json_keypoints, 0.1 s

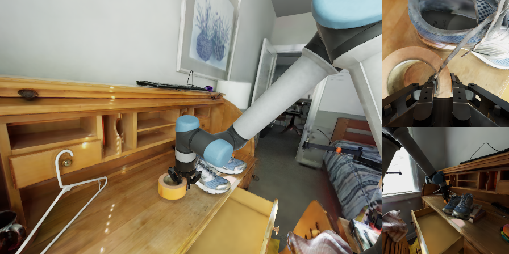R 572 8 185, 12 -23 -97, -87 -50 1, 22. Camera 258 460 571, 55 -80 -24, -81 -58 10
{"arm": {"points": [557.6, 35.6, 300.5, 590.5, 18.8, 184.4, 553.9, -2.4, 184.8]}}

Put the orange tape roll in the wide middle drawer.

{"arm": {"points": [552.0, 35.7, 306.2, 576.2, 13.0, 190.5, 558.8, 3.0, 190.5]}}
